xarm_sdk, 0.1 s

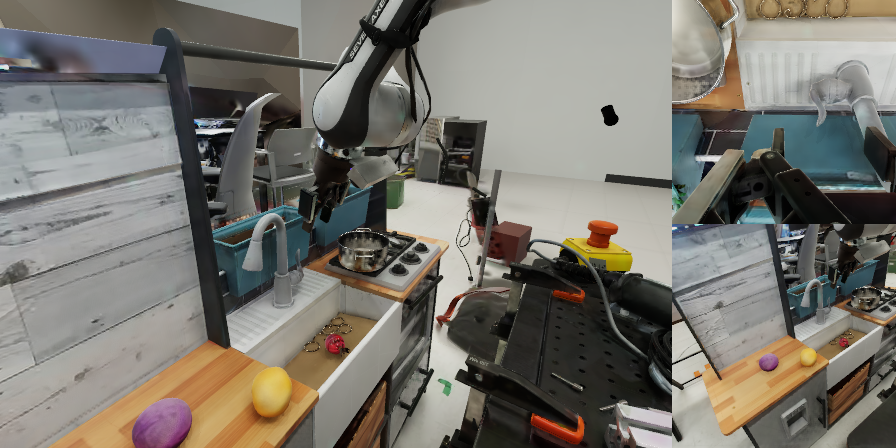R 741 -94 289, 34 -1 -94, -6 100 -3, 62. Camera 299 455 542, 55 -76 -34, -81 -58 0
arm.set_servo_cartesian([741.4, -94.0, 289.2, -178.1, 19.8, -176.1])
arm.set_gripper_position(594)

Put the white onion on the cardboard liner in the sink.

arm.set_servo_cartesian([794.5, -104.4, 313.3, -178.9, 21.7, -178.8])
arm.set_gripper_position(593)
